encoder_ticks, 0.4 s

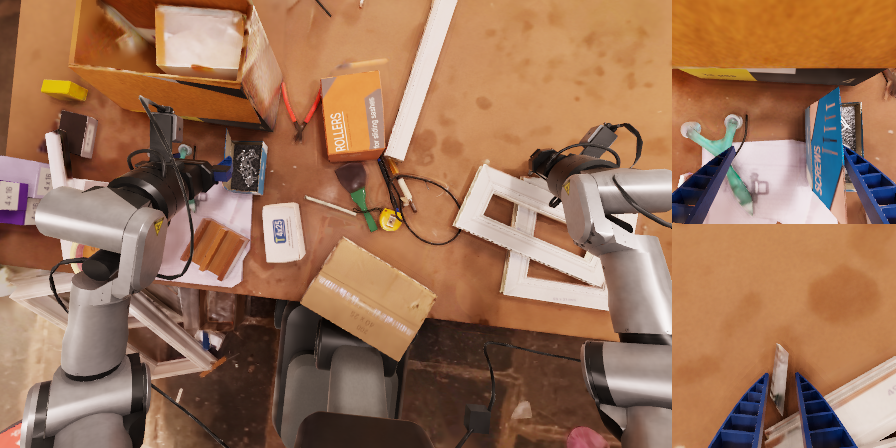R joints -48 -35 30 -37 144 -51 130, 523 -409 14, 36 -23 -91, -52 -85 1, 26. L joints -15 41 -1 -99 -146 -76 -102, 450 363 114, 47 1 -88, 2 -100 0, 102. Camera 356 73 728, -3 0 -100, 8 -100 0
1498,1650,2386,1626,3689,1472,3524,26,1881,2517,2039,922,388,1189,890,102

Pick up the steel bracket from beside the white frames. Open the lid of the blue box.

1457,1696,2389,1680,3762,1442,3689,27,1895,2577,2044,970,454,1240,917,102
